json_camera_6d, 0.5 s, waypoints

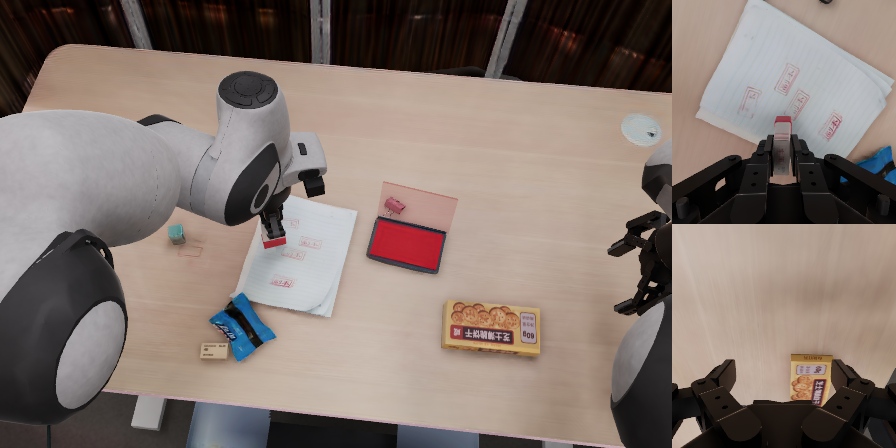R 416 83 949, -35 42 83, -10 87 -49, 85. L -102 1 1035, 0 48 88, 26 85 -47, 15. Camera 995, 0 -48 -87
{"right": {"position": [0.416, 0.083, 0.949], "rotation": [0.930, 0.258, 0.261, -0.104, 0.868, -0.485], "gripper": 0.085}, "left": {"position": [-0.102, 0.001, 1.035], "rotation": [0.965, -0.229, 0.129, 0.263, 0.845, -0.465], "gripper": 0.015}}

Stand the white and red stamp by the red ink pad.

{"right": {"position": [0.441, 0.073, 0.946], "rotation": [0.933, 0.256, 0.254, -0.106, 0.868, -0.485], "gripper": 0.085}, "left": {"position": [-0.034, -0.007, 1.026], "rotation": [0.965, -0.234, 0.116, 0.261, 0.844, -0.468], "gripper": 0.000}}
